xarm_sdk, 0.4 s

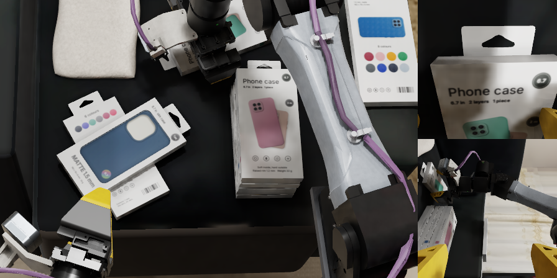R -277 334 223, 38 93 -1, -1 2 100, 67. L -111 655 27, -2 4 -100, -33 94 5, 92. Camera -276 10 1229, 13 37 -92, 99 -9 10
right.set_servo_cartesian([-277.0, 334.4, 222.7, 90.6, 1.0, 158.0])
right.set_gripper_position(609)
left.set_servo_cartesian([-111.4, 655.5, 26.9, 177.2, -0.2, -160.4])
left.set_gripper_position(843)

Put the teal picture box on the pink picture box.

right.set_gripper_position(612)
left.set_servo_cartesian([-113.3, 660.8, 27.0, 175.7, 0.0, -160.8])
left.set_gripper_position(850)
